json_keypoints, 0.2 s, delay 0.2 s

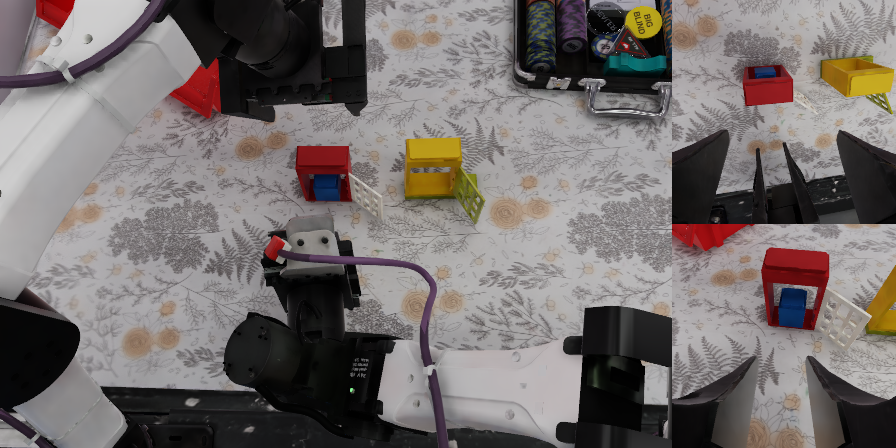R 236 77 91, 98 9 -18, 9 -100 2, 38. L 342 72 210, 40 -17 -90, -5 -99 16, 90. Camera 7 -2 705, 37 8 -92, 2 -100 -8
{"right": {"points": [118.6, 66.3, 112.7, 233.4, 105.3, 90.0, 238.7, 48.0, 91.1]}, "left": {"points": [293.4, 92.0, 317.8, 339.1, 17.6, 218.6, 344.9, 126.4, 201.1]}}

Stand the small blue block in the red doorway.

{"done": true}
